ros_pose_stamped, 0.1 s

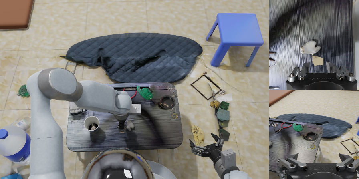R 296 -335 450, 78 20 -59, 25 -97 0, 102. L 406 16 305, 0 0 -100, -100 5 0, 43. Camera -40 -24 1542, 47 -2 -88, -4 -100 0
right_pose: {position: {x: 0.2965, y: -0.3353, z: 0.4502}, orientation: {x: -0.885, y: -0.112, z: -0.449, w: 0.058}}
right_gripper: {position: 0.1018}
left_pose: {position: {x: 0.4059, y: 0.0163, z: 0.3049}, orientation: {x: 0.689, y: -0.725, z: -0.002, w: 0.000}}
left_gripper: {position: 0.0434}

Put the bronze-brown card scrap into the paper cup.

left_pose: {position: {x: 0.4058, y: 0.0156, z: 0.3041}, orientation: {x: 0.689, y: -0.725, z: -0.001, w: 0.000}}
left_gripper: {position: 0.0438}
